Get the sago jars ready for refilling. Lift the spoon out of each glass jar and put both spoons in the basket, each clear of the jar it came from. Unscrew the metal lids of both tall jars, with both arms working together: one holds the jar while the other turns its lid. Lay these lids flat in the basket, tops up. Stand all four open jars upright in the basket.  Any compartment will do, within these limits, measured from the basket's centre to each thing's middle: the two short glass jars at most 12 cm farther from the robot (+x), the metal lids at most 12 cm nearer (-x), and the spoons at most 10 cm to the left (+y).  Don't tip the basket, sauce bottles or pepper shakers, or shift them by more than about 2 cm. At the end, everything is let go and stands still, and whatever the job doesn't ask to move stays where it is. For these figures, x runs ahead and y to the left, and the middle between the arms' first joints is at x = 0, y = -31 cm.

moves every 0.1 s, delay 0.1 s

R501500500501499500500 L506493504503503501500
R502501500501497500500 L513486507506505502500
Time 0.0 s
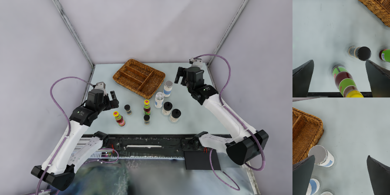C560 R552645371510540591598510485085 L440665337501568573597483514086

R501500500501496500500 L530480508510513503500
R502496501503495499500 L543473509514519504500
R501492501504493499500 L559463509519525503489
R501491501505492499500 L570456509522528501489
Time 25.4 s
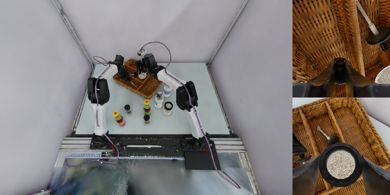C560 R480671419451541577585503553065 L455700415508593536569469565014

R500488498 L499501497
R500491498 L500501497
R500497499
hold
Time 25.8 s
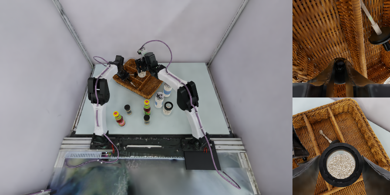C560 R480667418450539577584503554065 L455701414508593535569470566014

R500505500
R500504500
R500504500
R500504500
R500504500
R500504500
R500504500
R500504500
R500503500
R500503500
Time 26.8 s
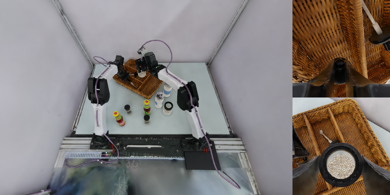C560 R480667418450539577584503554065 L455701414508593535569470566014

R500502500
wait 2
R497495501504500502490
R495488502508500504490
R494490501509500504490
R495494499510501505490
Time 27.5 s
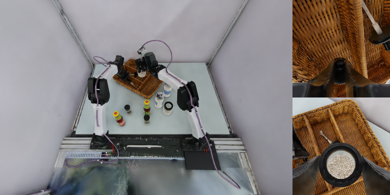C560 R480667419449537578584503554065 L455701414508593535569470566014

R496507498508501503490
R496517499506501502490
R497520501505501502490
R499523503505501502490
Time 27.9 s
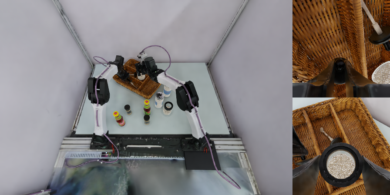C560 R479675417448536578584503555065 L455701414508593535569470566014

R501526503504501501490
R502531502
R502530502
R502529503501501500490
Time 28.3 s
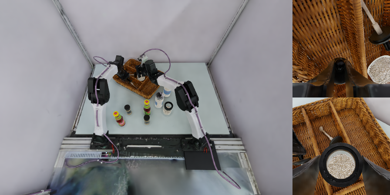C560 R479678417447533578584503555065 L455701414508593535569470566014

R502528503
R503528503
R504529503
R504529502
